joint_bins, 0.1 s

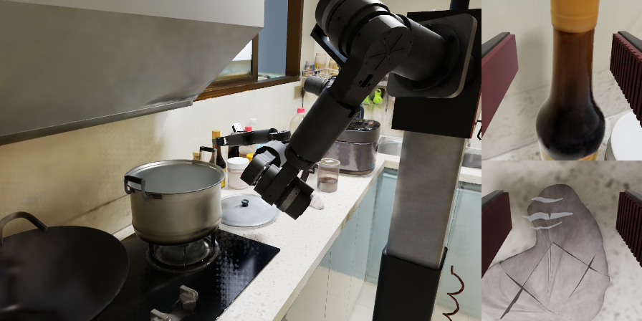R joints -35 69 28 -99 48 75 39, 359 -39 43, 19 26 -95, 78 -62 -1, 60. L joints 54 90 -40 -75 44 53 -87, 642 47 183, 91 -32 -26, -33 -94 1, 54. Camera -176 1043 529, 56 -77 -31, -81 -59 0

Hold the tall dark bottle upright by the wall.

128 128 128 128 128 128 128 185 126 128 128 133 129 125 125 166
